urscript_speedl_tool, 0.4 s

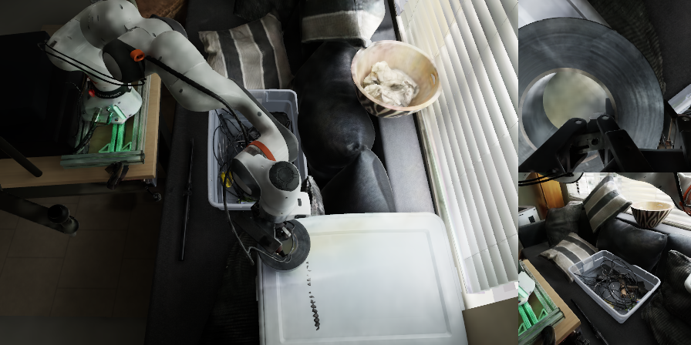R 23 1051 337, -8 100 -5, -74 -3 67, 43. Camera 1128, -1 89 45, 100 1 0

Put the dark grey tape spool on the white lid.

speedl(in_tool([-0.002, 0.001, 0.017, 0.01, 0.00, 0.00]), a=5)
rq_move(247)
